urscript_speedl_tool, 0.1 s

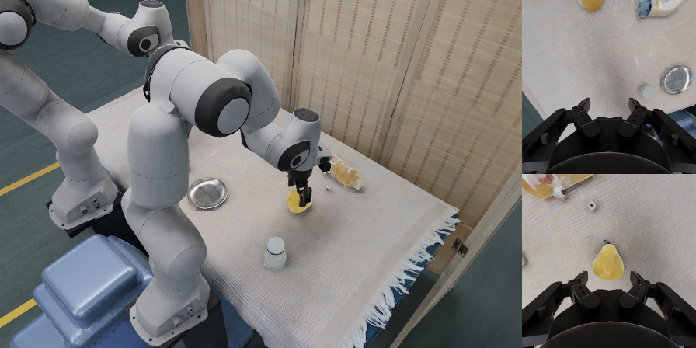R 115 980 806, -1 100 -1, 34 0 -94, 85. L -322 840 1147, 0 100 0, 40 0 -92, 78. Camera 1057, 0 74 67, 100 0 0

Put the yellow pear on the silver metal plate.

speedl(in_tool([-0.003, 0.002, 0.024, 0.00, 0.00, 0.00]), a=5) # right
rq_move(0) # right
speedl(in_tool([0.000, 0.000, 0.000, 0.00, 0.00, 0.00]), a=5) # left
rq_move(22) # left
